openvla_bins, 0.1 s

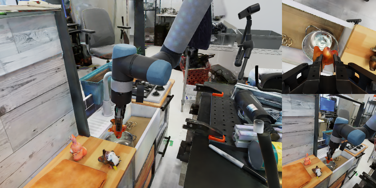R -83 119 707, -11 90 43, -2 43 -90, 19. Camera 587, 0 -89 -45

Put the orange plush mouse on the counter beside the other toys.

128 128 128 128 128 128 0
